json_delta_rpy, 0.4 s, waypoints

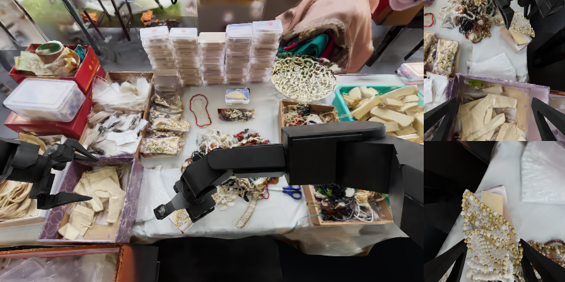R 326 94 85, -13 22 -97, 83 55 2, 62. L 360 321 222, 9 -56 -82, -99 -15 0, 93. Base. Camera 213 25 648, 50 1 -87, 0 -100 -1

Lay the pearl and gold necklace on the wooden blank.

{"right": {"position": {"x": 2.9, "y": -0.4, "z": -7.0}, "rotation": {"roll": -0.2, "pitch": -0.3, "yaw": -0.3}, "grip": 0.22}, "left": {"position": {"x": -0.5, "y": -0.9, "z": -0.6}, "rotation": {"roll": 0.0, "pitch": 0.1, "yaw": 0.0}, "grip": 0.94}}
